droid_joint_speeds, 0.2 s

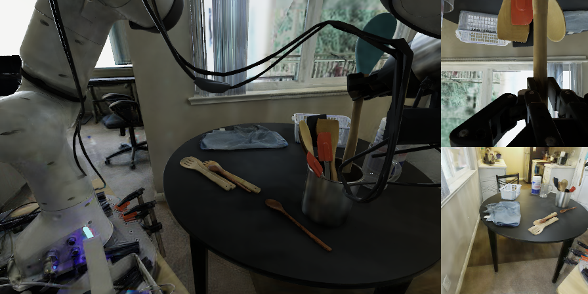R joints -25 34 -53 -86 81 69 -123, 485 -432 384, 65 61 -45, -70 71 -5, 18. Camera 5 -560 477, 59 68 -44, 75 -67 -2

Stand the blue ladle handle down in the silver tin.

[-0.20, 0.30, 0.45, 0.30, 0.62, 0.26, 0.60, 1.00]
